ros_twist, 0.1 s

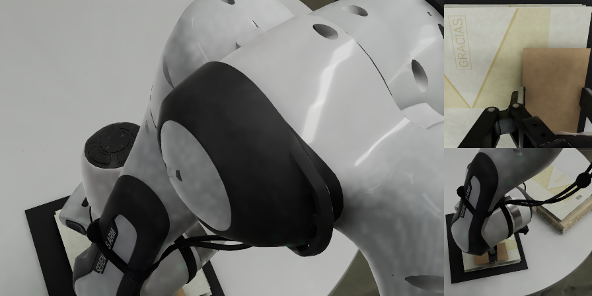R 423 255 41, -6 0 -100, -98 -20 6, 62. Camera 1 217 1032, 54 -9 -84, -17 -98 0

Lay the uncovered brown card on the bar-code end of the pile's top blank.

twist: {linear: {x: 0.001, y: 0.003, z: 0.004}, angular: {x: 0.00, y: 0.00, z: 0.00}}
gripper: {position: 0.048}
